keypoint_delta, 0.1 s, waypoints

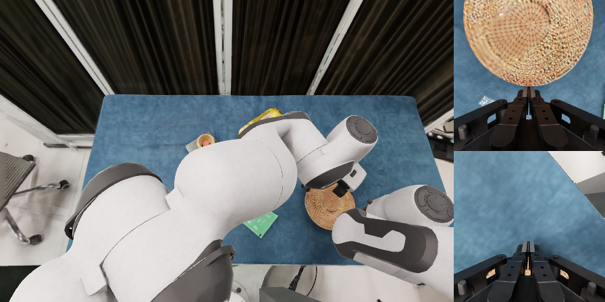R 377 795 112, 3 100 3, -71 5 -71, 1. L 252 792 238, -5 100 -4, -69 -6 -72, 1. Camera 843, -1 92 40, 100 1 0

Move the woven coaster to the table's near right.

R494503512500499501506499507 L519509485504501501498500494
